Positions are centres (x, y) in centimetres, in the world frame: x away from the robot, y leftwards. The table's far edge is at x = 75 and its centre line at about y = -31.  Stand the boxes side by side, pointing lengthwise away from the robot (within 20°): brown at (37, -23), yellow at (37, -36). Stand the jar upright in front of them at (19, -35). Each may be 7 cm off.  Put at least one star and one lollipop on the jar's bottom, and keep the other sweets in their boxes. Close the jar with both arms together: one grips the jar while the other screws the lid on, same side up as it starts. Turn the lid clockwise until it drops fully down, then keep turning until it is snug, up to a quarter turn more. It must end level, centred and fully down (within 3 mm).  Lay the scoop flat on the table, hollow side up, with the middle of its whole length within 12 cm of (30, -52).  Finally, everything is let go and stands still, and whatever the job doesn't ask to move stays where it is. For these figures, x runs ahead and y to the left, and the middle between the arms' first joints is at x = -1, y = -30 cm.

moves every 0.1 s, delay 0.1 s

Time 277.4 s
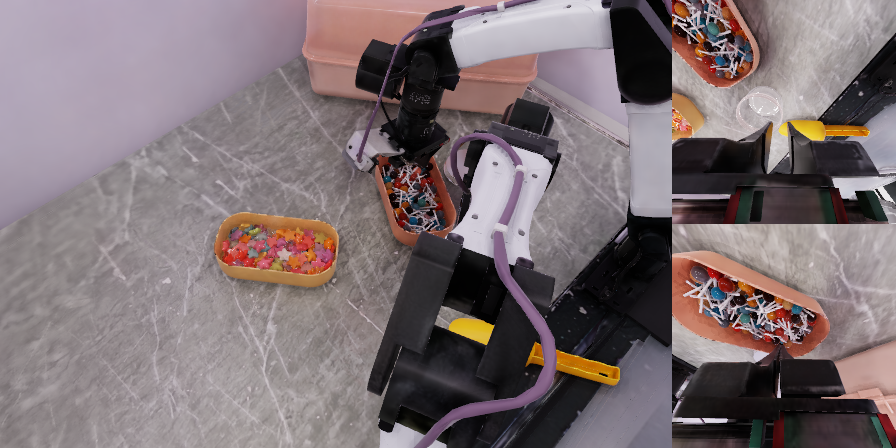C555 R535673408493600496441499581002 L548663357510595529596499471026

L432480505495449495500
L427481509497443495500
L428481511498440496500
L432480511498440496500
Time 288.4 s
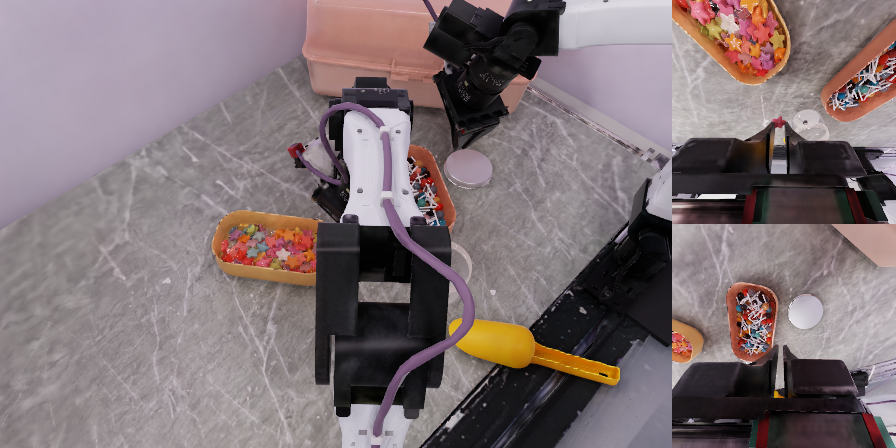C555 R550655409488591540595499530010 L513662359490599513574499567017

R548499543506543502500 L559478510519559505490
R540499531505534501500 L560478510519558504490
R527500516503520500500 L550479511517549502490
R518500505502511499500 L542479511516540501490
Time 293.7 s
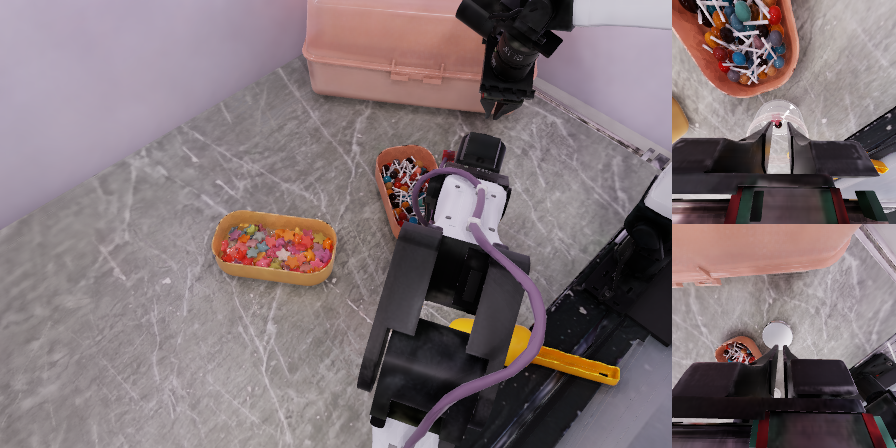C555 R565655424508588547598501482010 L540678361505593535599499488025

L500446501
L500434503
L498429500
R494502492500497500500 L475447498501484500505
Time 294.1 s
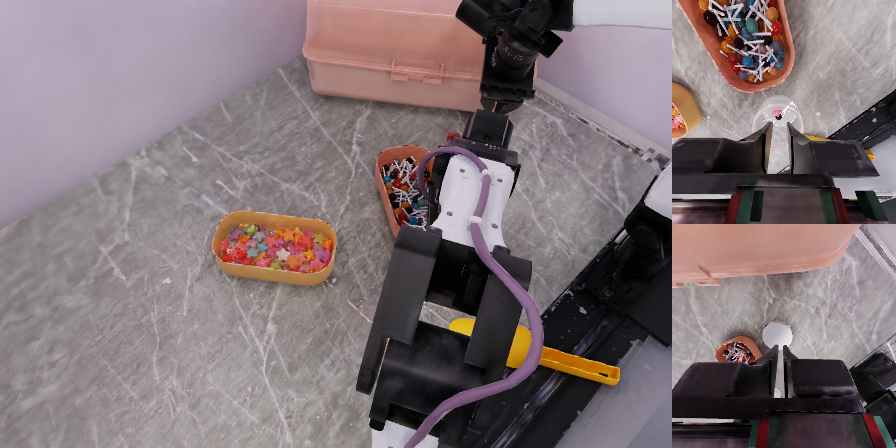C555 R565655424508588547598501482010 L540667362505593535599499489025

R488505483500493500500 L451467497499468501505
R476510465500485500513 L429487496497453501507
R463512450501478500513 L419496498497445502500
R456512442501474502518 L419499496500442503500
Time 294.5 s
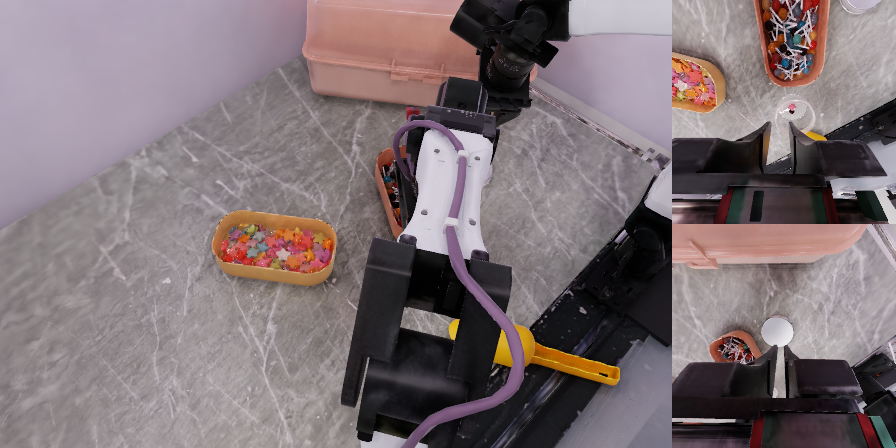C555 R562658418506589546599498490017 L527659364496594535598498517031

R454510442502474503509 L422501493501441503500
R464507455502480504510 L423504488502441504500
R471505466501485503500 L422506484502441505500
R483503482501492502500 L422508480503442506500
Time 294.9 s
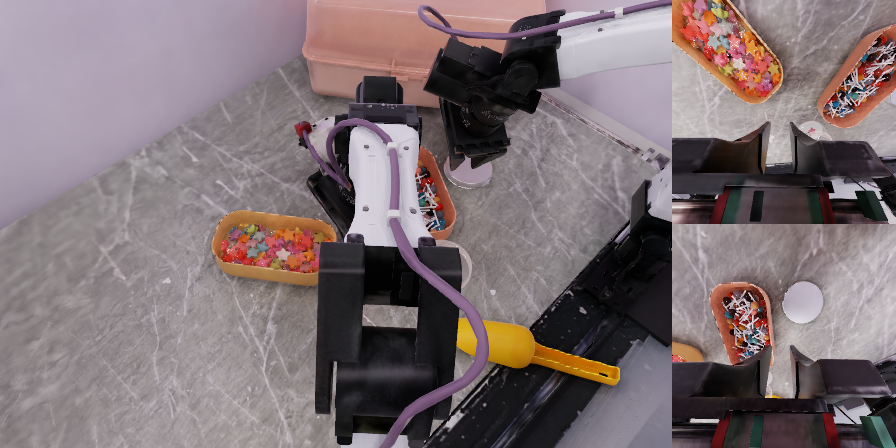C555 R550662401493588546598499518033 L503660364476593528573498568033

R491502492500496501500 L424508477503443507500
R495500496 L438507478502453507500
R496499497 L452506481501463507500
R497499497 L473505486499477505500
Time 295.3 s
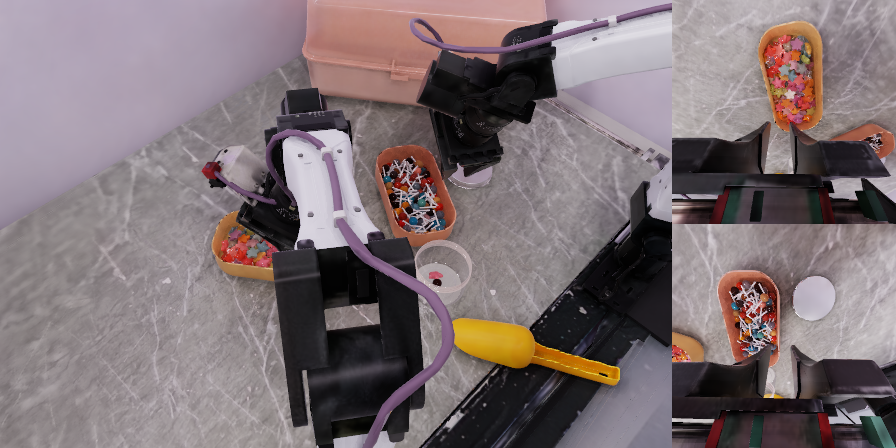C555 R547663398490588546598500521034 L482662360461591516528495596033

R498499497 L487506489497488504500
R498499497 L494507490495494503500
R498499497 L496506490494497503500
R498499498 L496507490494498503500
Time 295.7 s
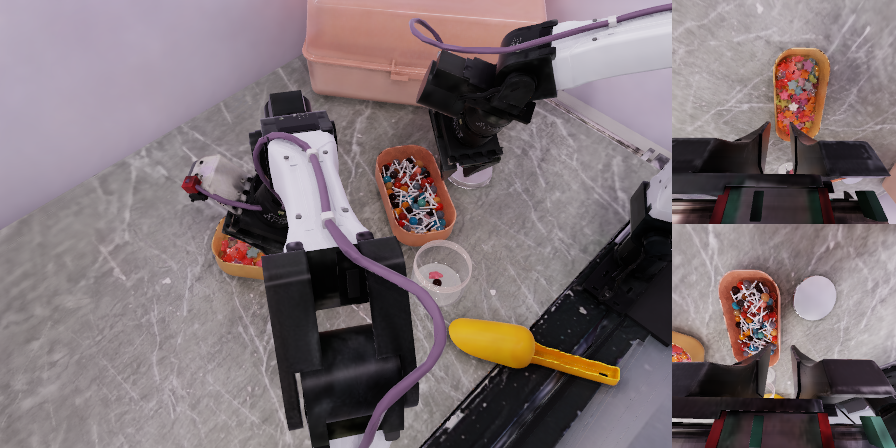C555 R547663398490588546598500522034 L478662359457589513515492599033

L497506490494499502500
L498505491494499502500
L499503493496500501500
L499501496
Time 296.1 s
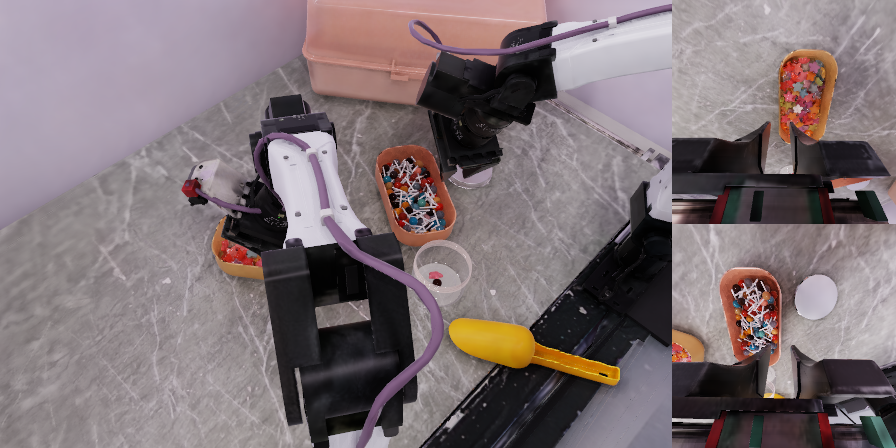C555 R547663398489588546597500523034 L477663357456589509513497599033

hold
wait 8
R498506502 L496505503
R497513503500501500500 L492511504501501500500
R497519504 L489518505501502500500
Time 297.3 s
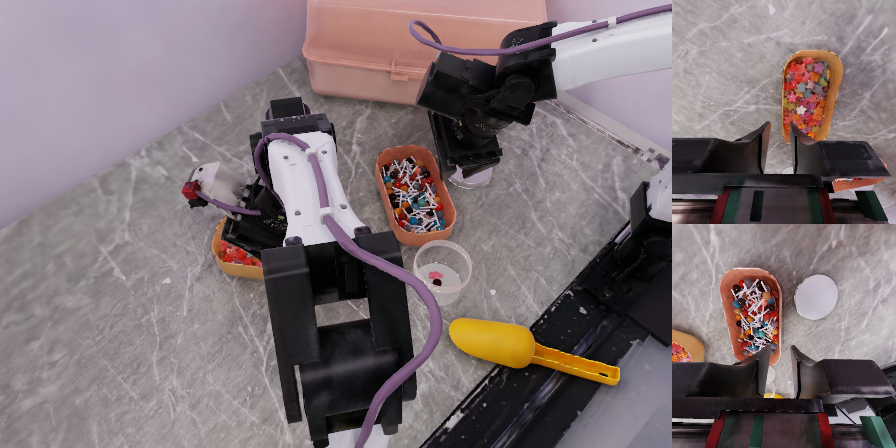C555 R546663398489588546597501523034 L477664357455589508513498599033

R499525504500502500500 L487524505
R502526503 L490526506
R503525503 L494525507
R503522504 L497523506
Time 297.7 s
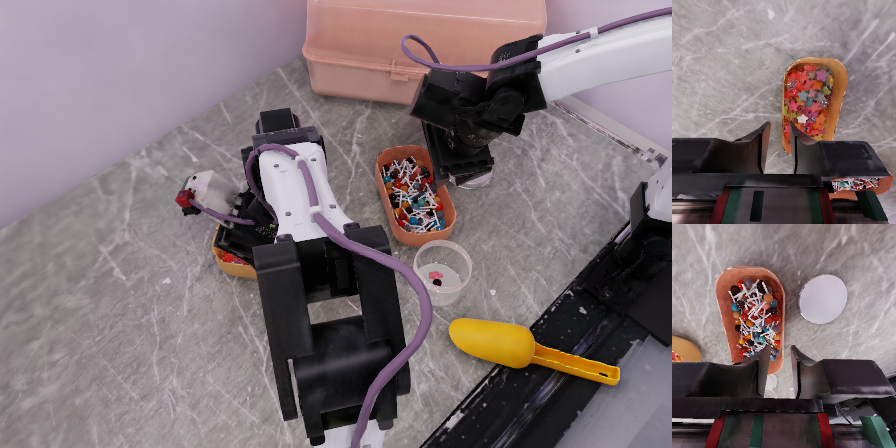C555 R545669398489588546597501522034 L473669357455589508514499599033

R503520504 L498521505
R504515504 L498516505
R504511503 L498511504
R505507503 L499508504
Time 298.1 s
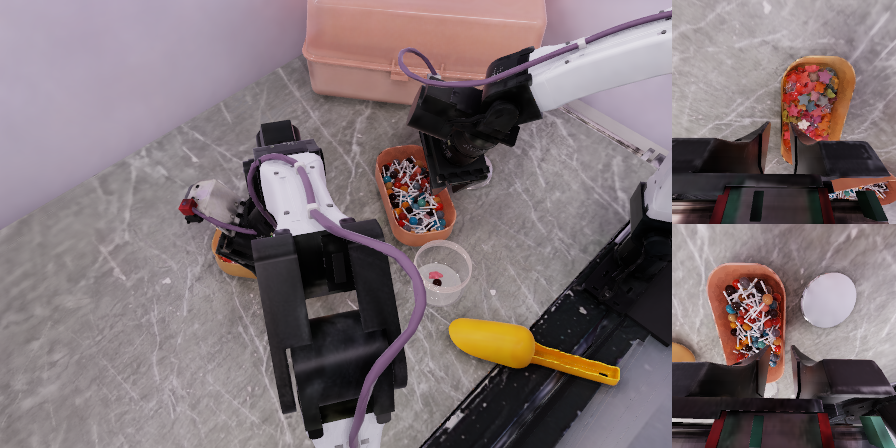C555 R544673398488588546597501522034 L473673357455589508514498599033

R506506502 L499506502
R508507502500502498480 L499507501500501499481
R508509502500502498480 L499508501499501499481
R507508502500502498472 L500508500499501499473
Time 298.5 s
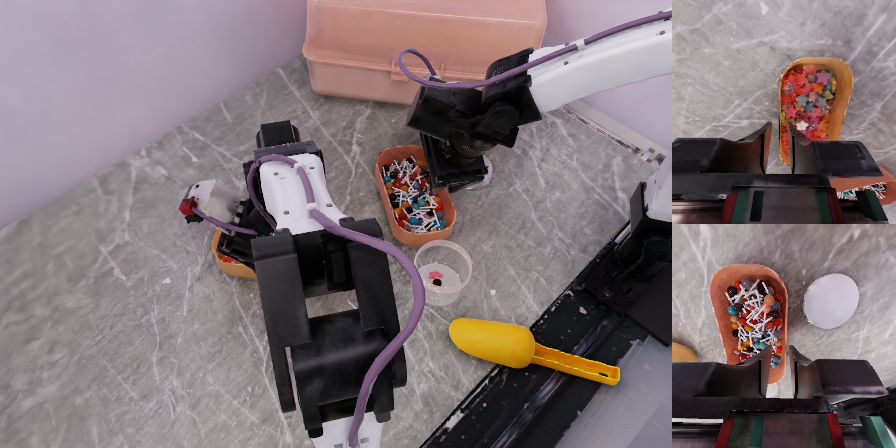C555 R544674398488588546597502522022 L473674358454589509515497599021

R505505502500501499485 L500506501499501499485
R502502502500501500493 L501503501500501499493
R501501502 L501502501
R501501502 L501502501
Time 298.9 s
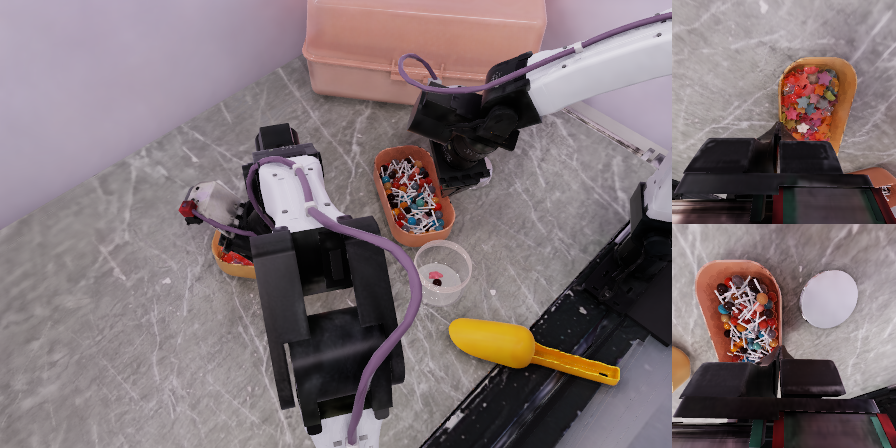C555 R545675398489588546597500522002 L473675358454589508515498599002

R501501502 L501502501
R501501502 L501502501
R501501502 L501502501
R501492502 L501493500
R501483501 L501485500
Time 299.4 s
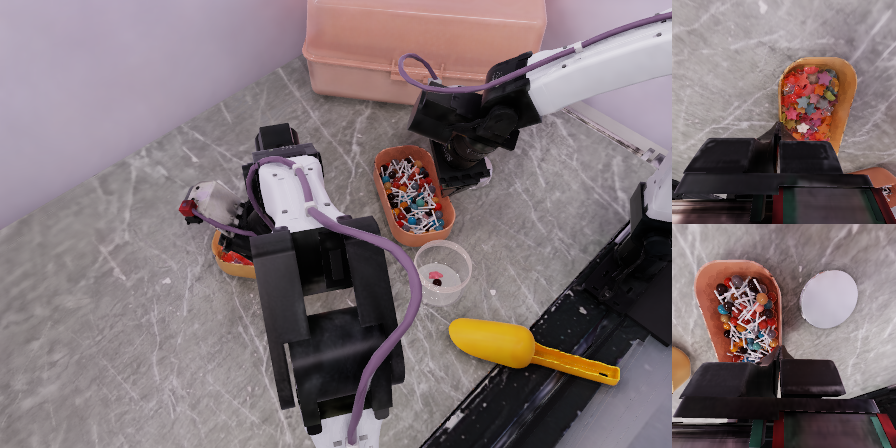C555 R545675398489588546598501522002 L473675358454589509515498599002

R493475498501498500499 L495475496500498499499
R485466494501496500499 L489465493500496499499
R462467486501490501499 L469461482501489500499
R440471480501485503499 L450461474503483501499
R426481471501479503499 L437461466504478502499
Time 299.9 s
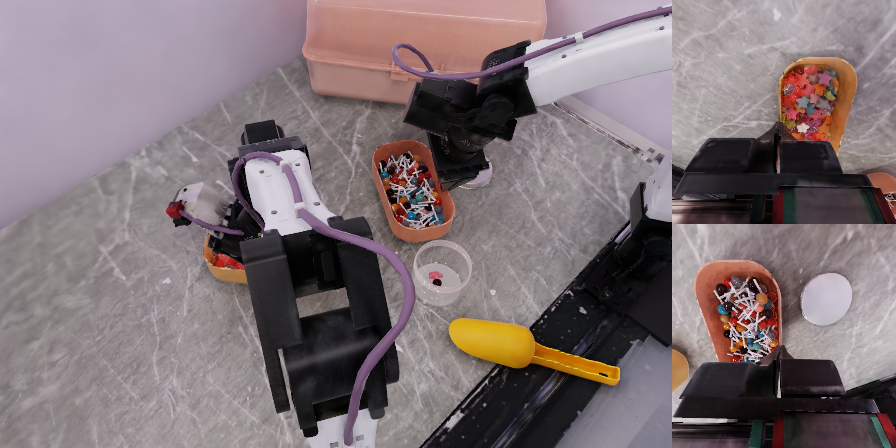C555 R542671398490589545597499524002 L468673354457590502511502599002

R424486466501477502499 L431458462505477503499
R425485466501477502499 L436454467507478505499
R424482467501477504499 L442453472507481506499
R424480467501477504499 L455455481507486506499
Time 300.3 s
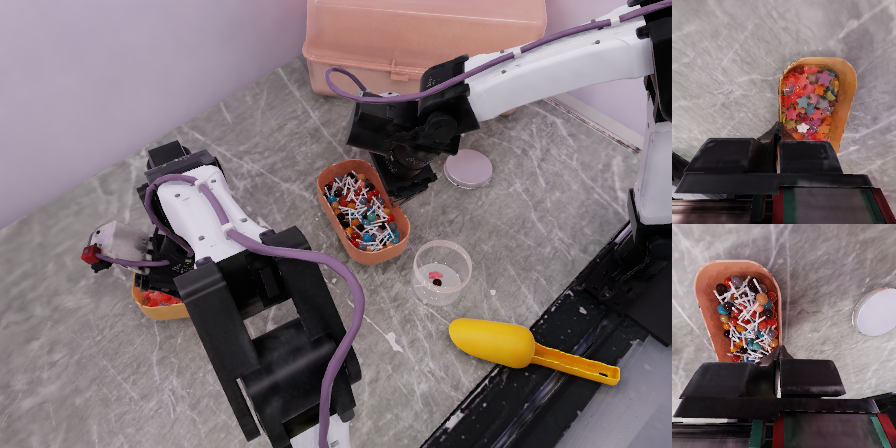C555 R520672389482589542590498544002 L448671340459591489486505599002

R427480466501477504499 L465458487507489506499
R432480467501478503499 L480464495506494506499
R438480467500478503499 L491469500505497505499
R455486473500483502499 L497472504504499505499
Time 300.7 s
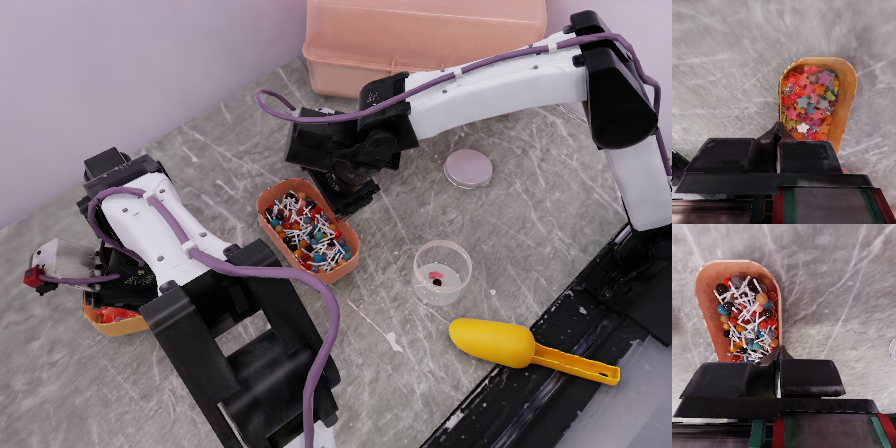C555 R498672382472588538580499561002 L437667335460590486474503597002

R469491479500487502499 L497472506504499505499
R485490485500491502499 L496472507505499505499
R490486488500494503499 L496472507505499506499
R490480489500496504499 L497476506505499505499
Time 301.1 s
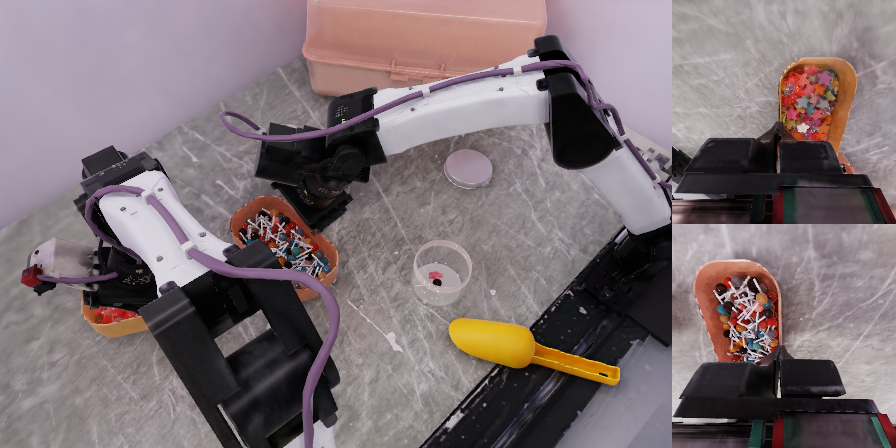C555 R490675378470589534573498568002 L437665335460590486474503597002

R490479489500496505499 L499481503504499504499
R490480489500496505499 L499485501503499504499
R489480489500496505499 L499490502502499503499
R490480490500497505499 L498496501
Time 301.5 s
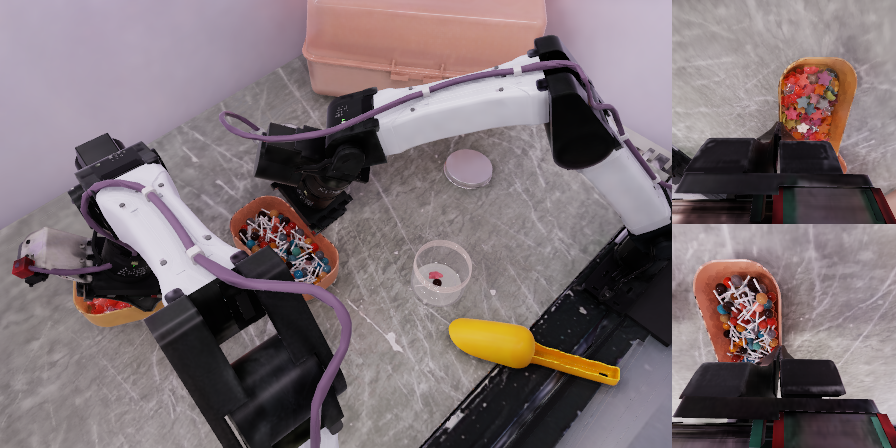C555 R490674378470589534572498569002 L437660335457590489474499597002

R490482492500498505499 L498501500
R495488496500499503499 L499503500
R499494500 L499503500
R501496503 L499503500
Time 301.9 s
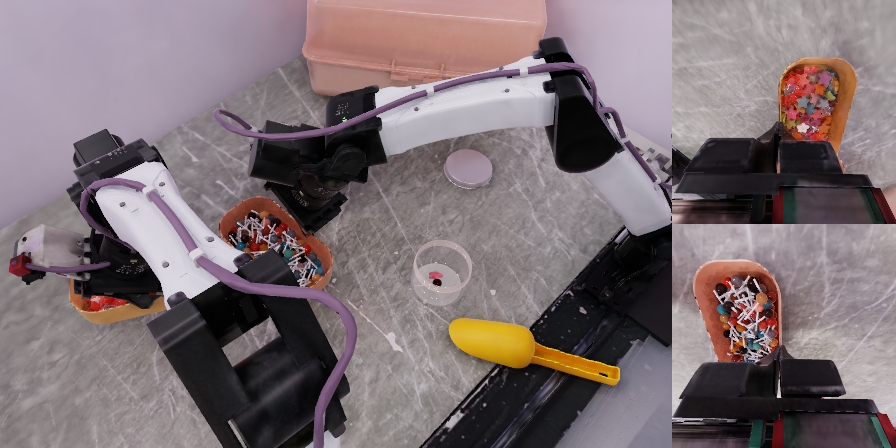C555 R488671375466588533570500571002 L436659336456589490473498596002

R500496503 L499503500
R499496503 L500503500
R499496503 L500503500
R499496502 L500503501
R499496502 L500503500
R499496502 L500503500
R499496502 L500503500
R499496501 L500503500
R499496501 L500503500
R499503501 L500503500
R499509501 L500503500
R499513500 L500503500
R499516500 L501503500
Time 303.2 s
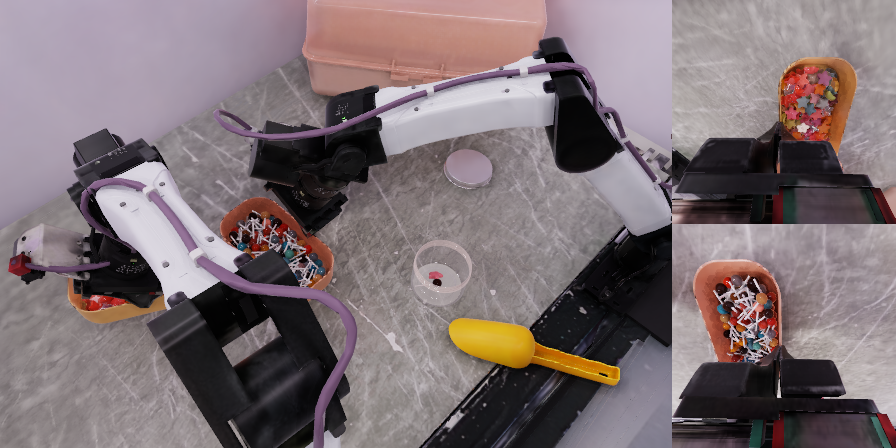C555 R488671375466588533570500572002 L436659336455589490473497596002

R501516500 L501503500
R502513500 L501503499
R502511500500500500517 L500503499
R502511500500500499517 L501503499
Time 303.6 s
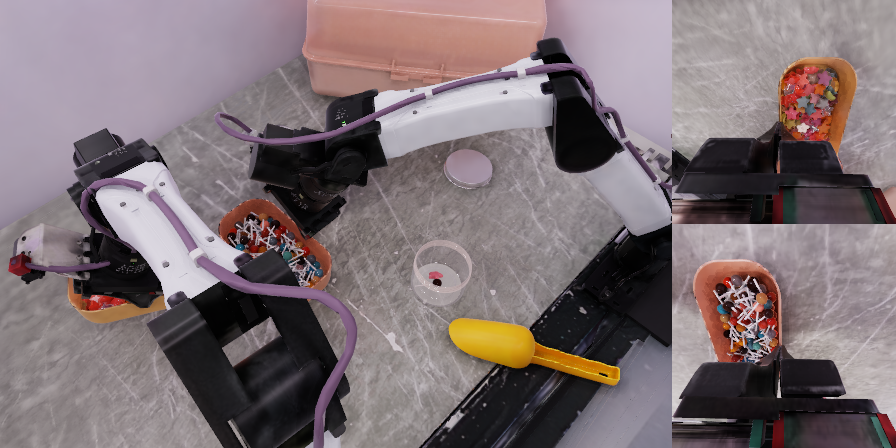C555 R487672375465588533570501572002 L436659336455589490473497596002

R504511500500500499515 L501503499
R508515500500500496500 L501503499
R510517500500500495500 L501503499
R509514500500500495500 L501502499
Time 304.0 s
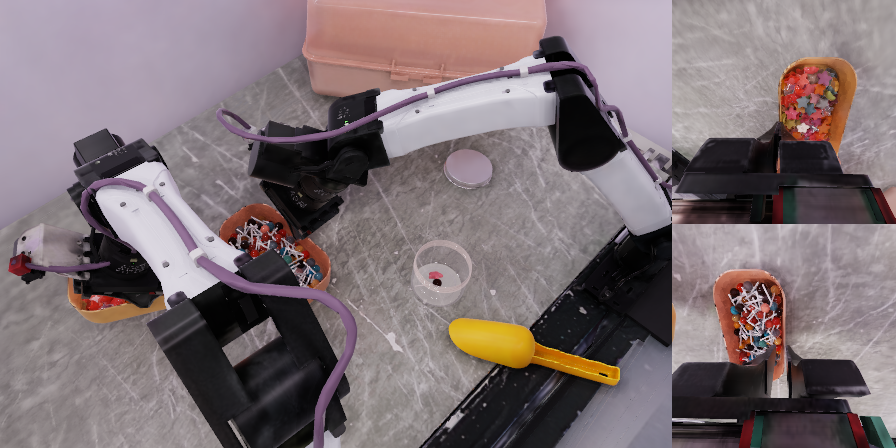C555 R486672375462587533570503572018 L436659336455589490473497596002

R506511500500500496500
R504508500
R503507500
R503496500 L500489500
R503486500 L500479500
R503470500 L505464503500503500499
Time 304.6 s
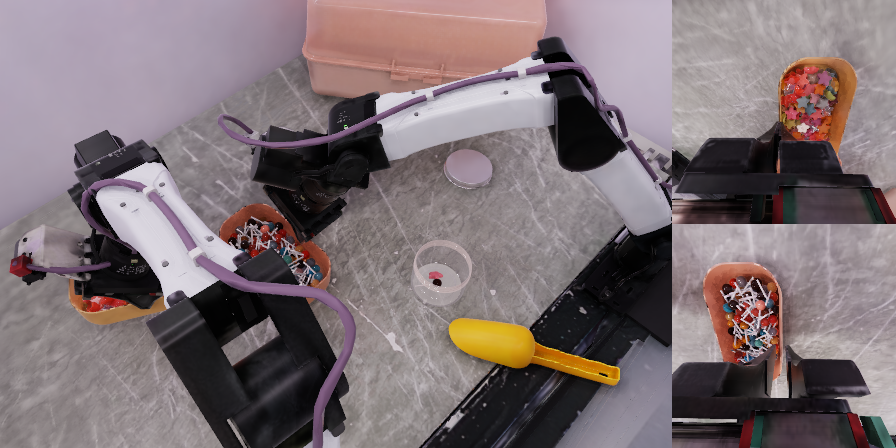C555 R487673375464587533570501572018 L436659335456589489473498596002

R501454500 L509450508501505501499
R502444500500500500523 L522456519501512501499
R507442499500500498523 L535469524499519500499
R524456492500498496526 L544485527497523499499
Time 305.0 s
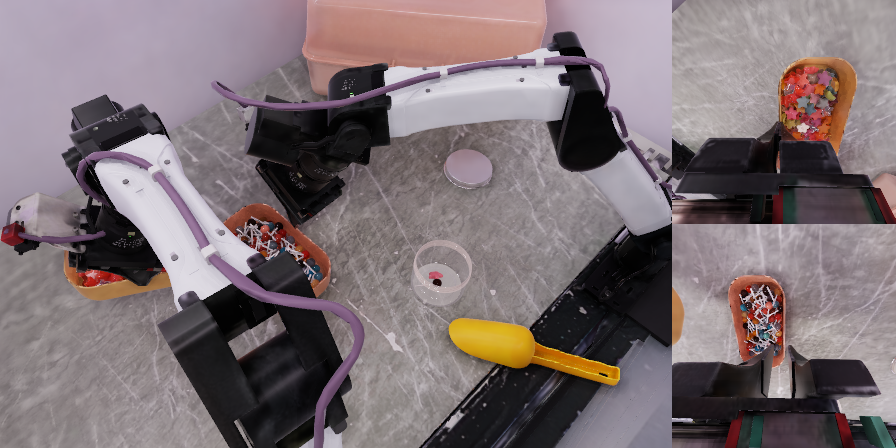C555 R486659375462586533570504572032 L439649340454588493478496598002

R538472485500496494511 L547489529497526498499
R554496478500494490509 L543489531500526499499
R556495471500492493500 L541489533501526499499
R553488463499490499500 L541488535502526499499
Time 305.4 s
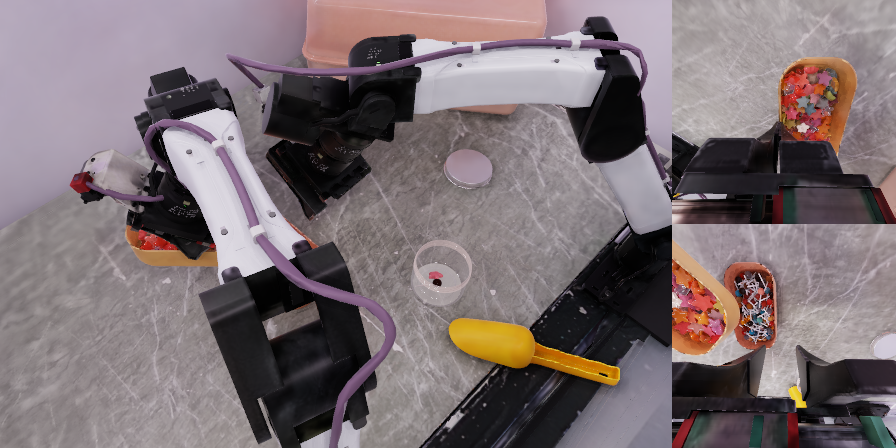C555 R497653373467589533569499573051 L454648349454589501503501600002

R549485461499489503500 L541488538503526499499
R552488459498489505500 L541488542504526499499
R555491457498488505500 L541490544504526499499
R561495454498488503500 L543491544504527498499
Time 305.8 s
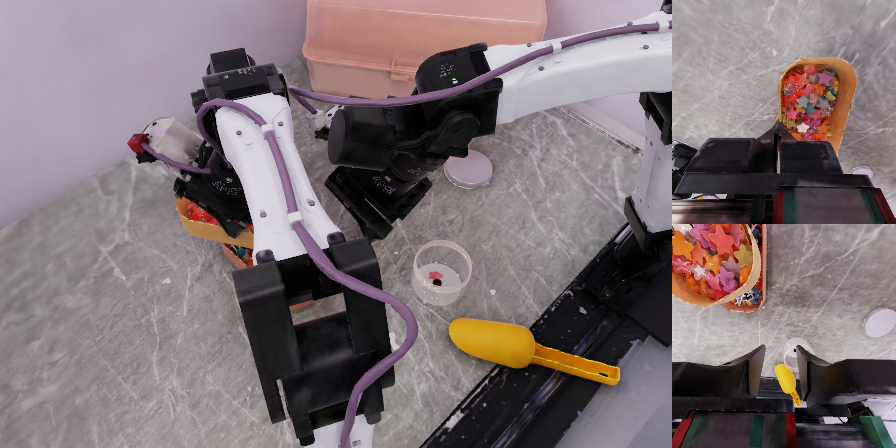C555 R516651363467590529561496580052 L466648358455589510527502596002

R563495452498488503500 L543491543504527498499
R566496452497489502500 L543489543504527498499
R569498454498490502500 L543488543504527498499
R571499456498491501500 L541496542504526498499
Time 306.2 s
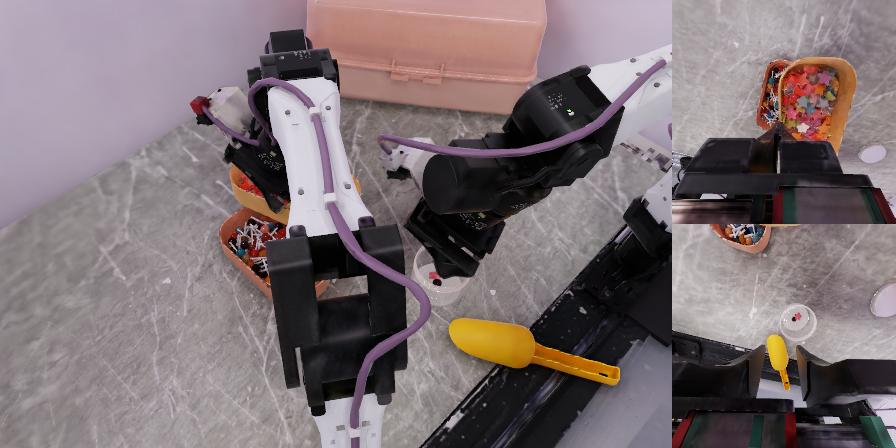C555 R538650348462590522547499588052 L479648370459589521550502587002

R574501458500492499500 L539504538503525497499
R575506462501493498500 L528521527503519497499
R576510466502494497500 L518533521504513497499
R561531478503498497500 L508540515505508497499
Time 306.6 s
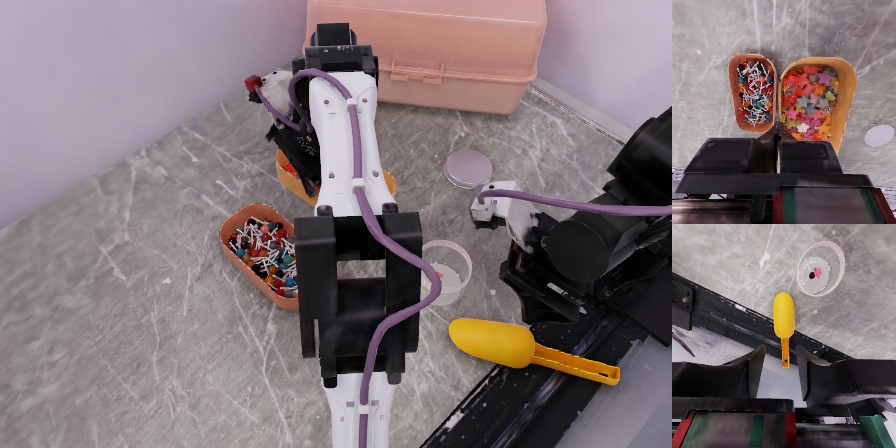C555 R561649331458590511533503594052 L490654378465589528567503574002

R543548487504501498500 L502543511505505498499
R520552499504505499500 L502531515507504498499
R504543498502505502500 L501522518509503498499
R493523494500504504500 L502507519509503497499
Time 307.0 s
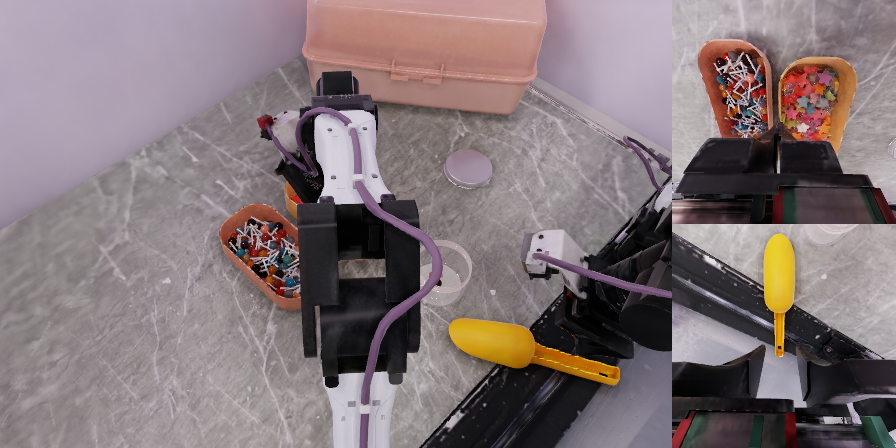C555 R577662328463592513529499596052 L491669377466590526569505572002

R491512494500502504500 L502501516508503497499
R493506496502501503500 L502497512506503497499
R496505499503501502500 L502496509504503497499
R498505501504501501500 L502496507503503497499
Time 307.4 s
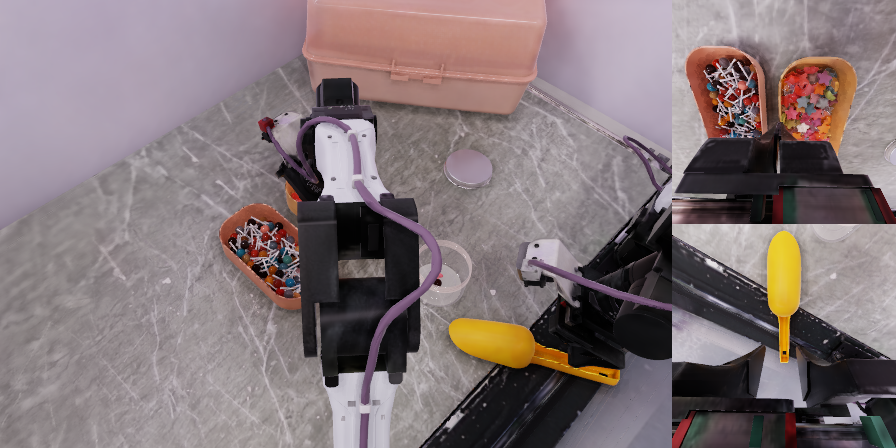C555 R575665326460591510531503595052 L491672380466589531569501572002

R499505502504501501500 L502495506503503497499
R499504502504500501500 L502495506503502498499
R499502502 L500495504
R499501502 L499496503
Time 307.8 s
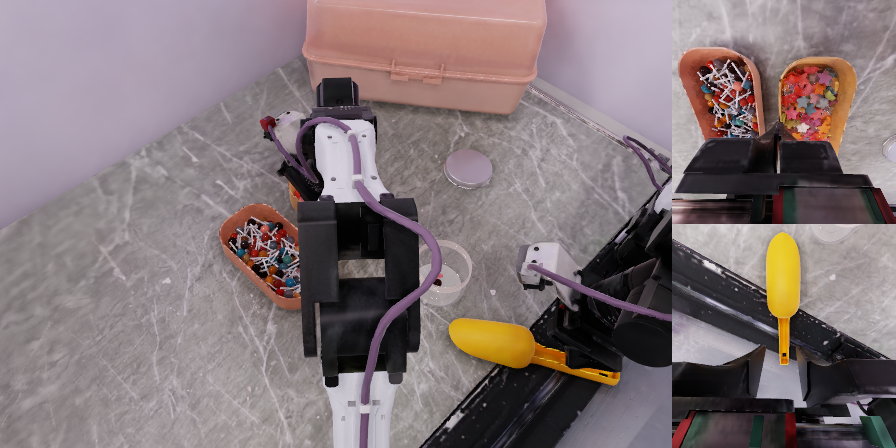C555 R575666326460591513532500595052 L492672381468589533571499571002

L498496501
L498496501
L498496500
L499496500
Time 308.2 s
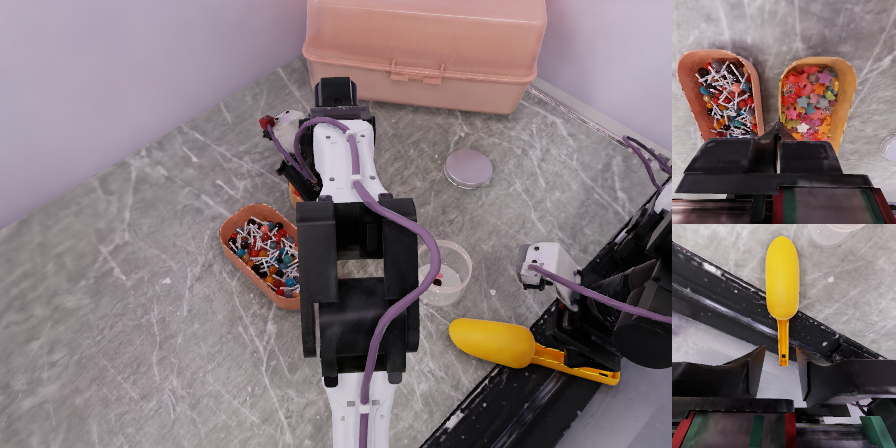C555 R574666327459590514532500595052 L492672382469589533571498570002

L500496500
L500497500
L500497500
L500497500
L500497500
L500497500
L500497500
L500497500
L500497500
R500508500 L500504500
R499516501 L500510501
R498524502 L500514501
R496526501 L500515500
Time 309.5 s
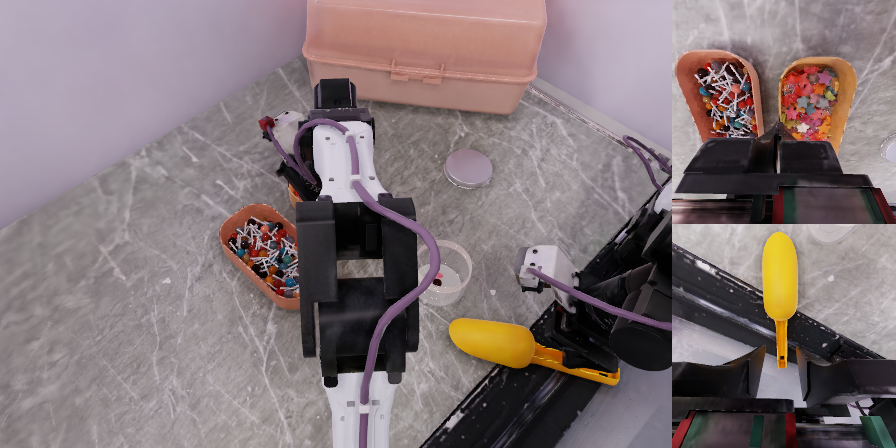C555 R575670327460590515532498595052 L492673382469589534571498571002

R494523498 L500511501
R493520496497499501500 L500508501
R492517495497499501500 L500506501499500500517
R493515496497499501500 L500506500499500500517
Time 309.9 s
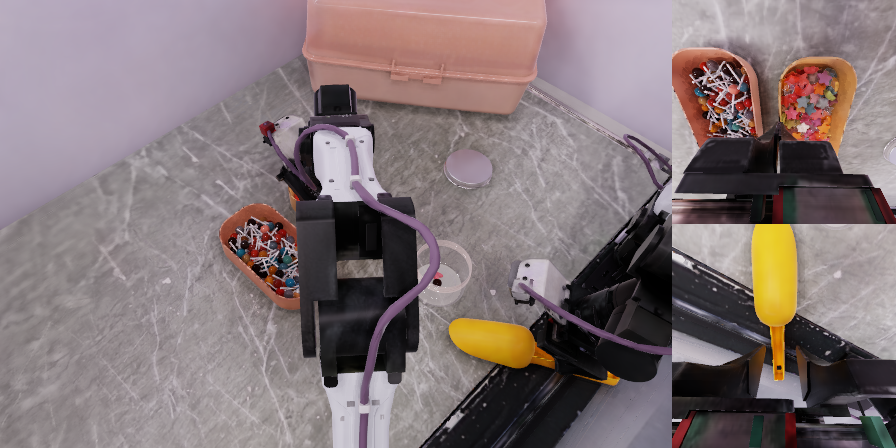C555 R575678328460590516531497595052 L492674382469589534571498571002

R494510496 L500507499499500500515
R495504496 L500507498
R496500497 L500497496
R497499498 L500487495497500500500
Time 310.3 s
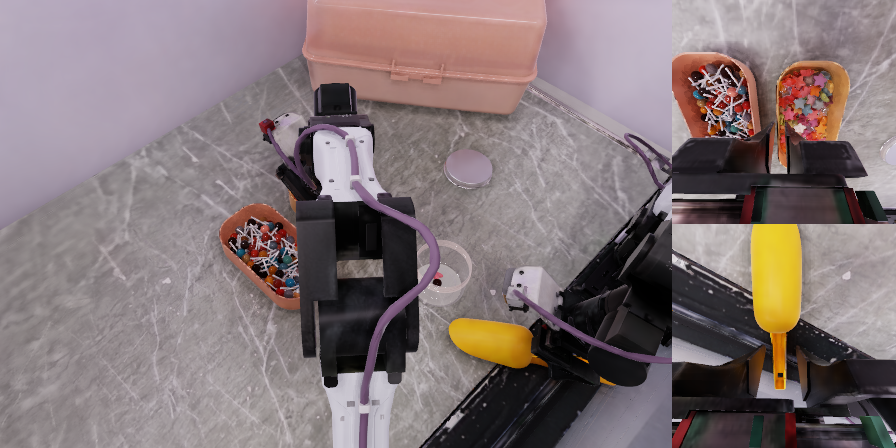C555 R574681328459590515531499595052 L492674383469588536571496570018

R498500499499499500481 L500472494497500500500
R498501500499499499481 L500456496
R499501500500500499460 L500444495499500499525
R500501500500500499466 L501439491499500498525
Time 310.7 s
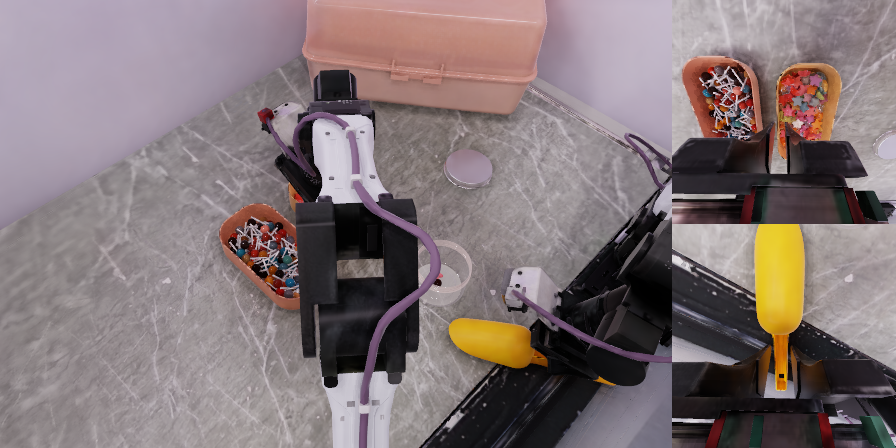C555 R574681327459590514531499595029 L492667384469588536571496570021

R501501499500500499476 L506452481504501492526
R501501499499500499479 L511467473509501485510
R501492499499500499479 L515485467513502479509
R501483499499500499479 L517493473517502475500
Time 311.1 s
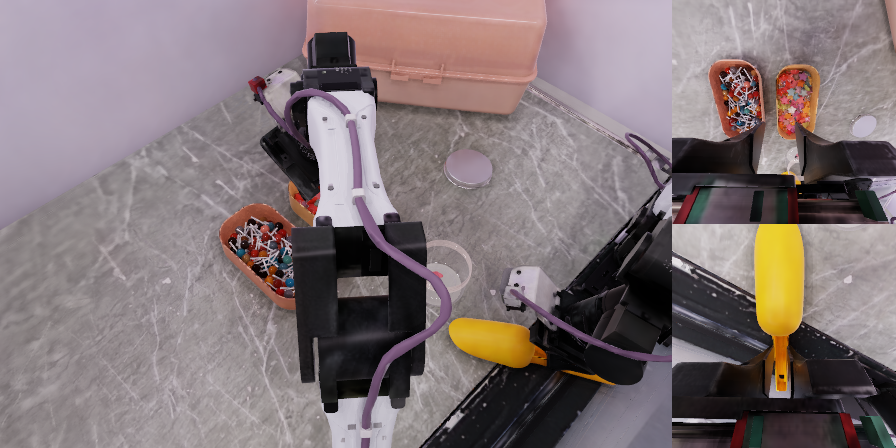C555 R573681328459590514531499595022 L493652379474587542571487569051

R501467499 L520497484522502473500
R500451498 L523499490524503472500
R497428498497500502490 L525498492527503470500
R496415502496500502490 L525494493529504469500
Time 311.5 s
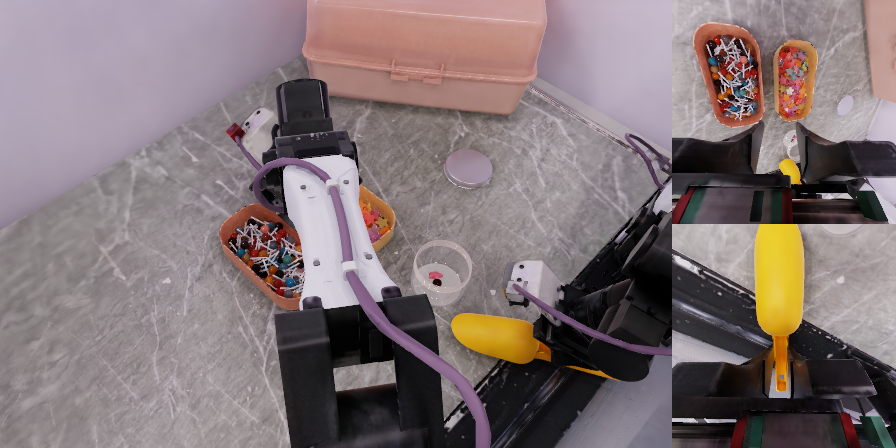C555 R573674327459590514531499595022 L496652368493582556564461566053

R486424517489502506490 L525491493531504469500
R476439532484504509490 L526488493532504468500
R470464541479505512490 L526486494531505470500
R466479536476503515490 L525485494530505471500
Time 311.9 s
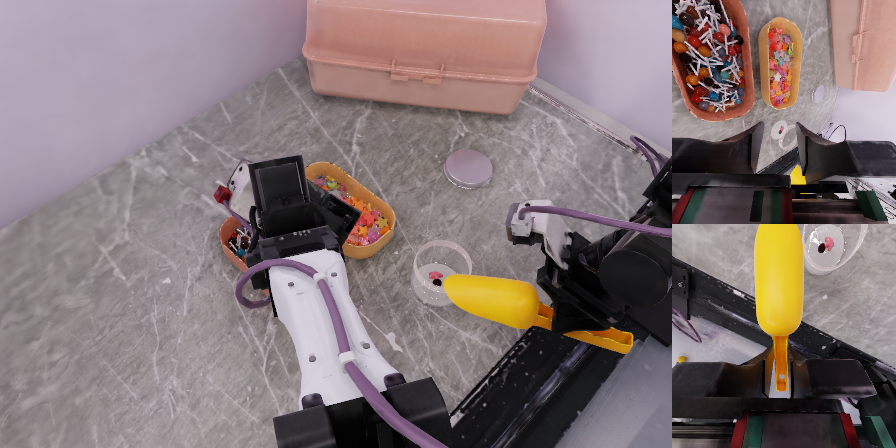C555 R566653332452588506537514592022 L501654361512566575549431553053

R463492525474499516490 L522482495528506474500
R456492517473498519490 L521482494527506476500
R449487513470497523490 L519481494525505479500
R444481512469496527490 L517481492524505480500
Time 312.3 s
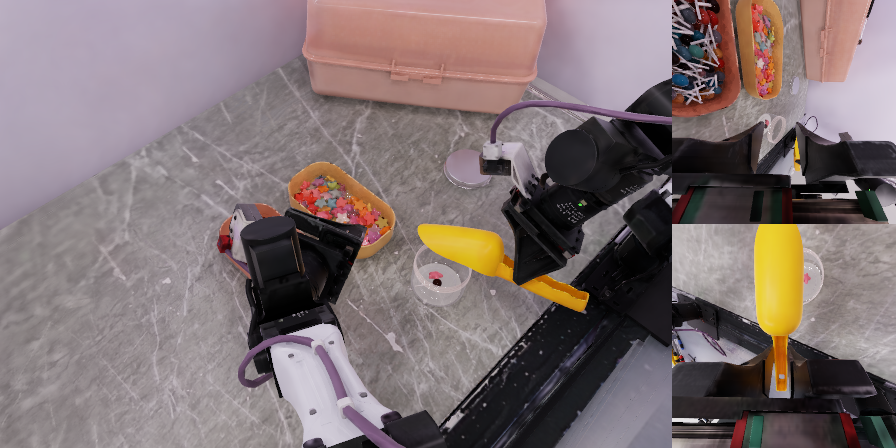C555 R557654347444583495547537580022 L506654357525543587530411536053

R443477513469496530490 L515481492522505482500
R441473512469496532490 L513482491521505483500
R443473511471496531490 L512487491519505484500
R445472511473496531490 L512492490516505485500
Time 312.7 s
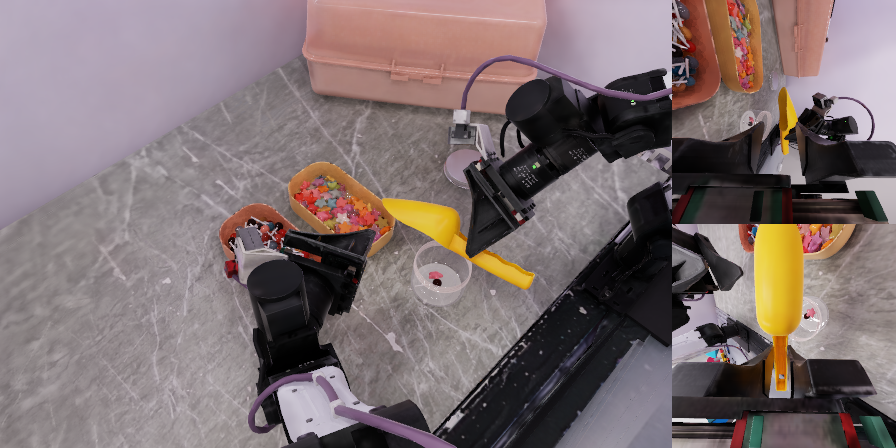C555 R543656357429568480545565562022 L509651354530522593514403518053

R449468510474497530490 L511492490515504487500
R452466511476498530490 L510489490515504488500
R456465512478499529490 L508489492512503492500
R459465513479500528490 L506491494509504495500
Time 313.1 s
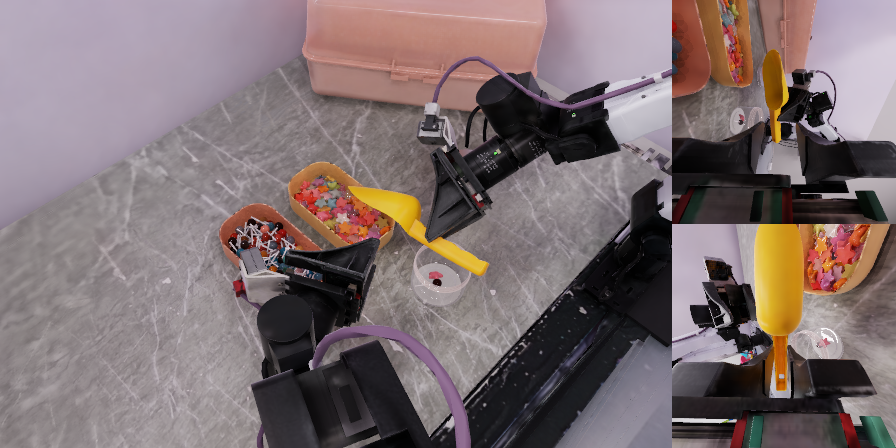C555 R530657363418549470535584541022 L511651352533508594502400507053

R462465514480500527490 L505491496506503498500
R463464515481500526490 L505497497503503498500
R465464516482500526490 L504504497499503498500
R466463517482501526490 L504507497498503498500
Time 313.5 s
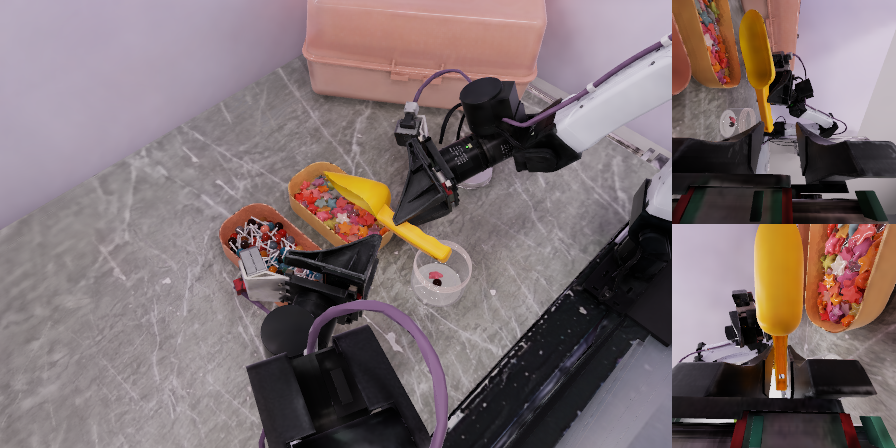C555 R519658370411531467525595521022 L512647351533499594500400499053

R468460516484501526490 L504508497497503498500
R470457516487501526490 L503507498498502499500
R478453511493499523490 L502504498
R486455505498498520490
